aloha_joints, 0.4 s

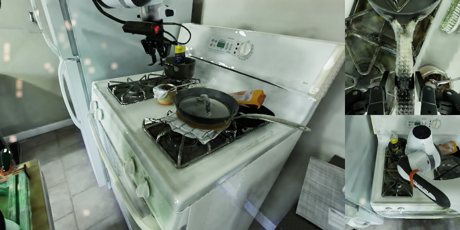R joints 15 14 7 -102 -4 130 4, 638 251 147, 22 8 -97, 34 -94 0, 41. Camera 231 -365 341, 53 66 -53, 79 -61 4
[0.268, 0.243, 0.120, -1.784, -0.065, 2.266, 0.062, 0.47]

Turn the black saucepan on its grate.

[0.266, 0.230, 0.119, -1.806, -0.063, 2.279, 0.059, 0.00]
